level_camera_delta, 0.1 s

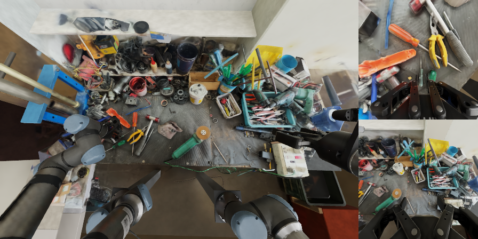R 351 372 71, 1 88 48, 100 -1 0, 88. L -391 731 110, 0 100 0, 56 0 -83, 23. Camera 786, 0 96 28, 100 0 0

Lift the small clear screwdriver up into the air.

L501528499500499500501
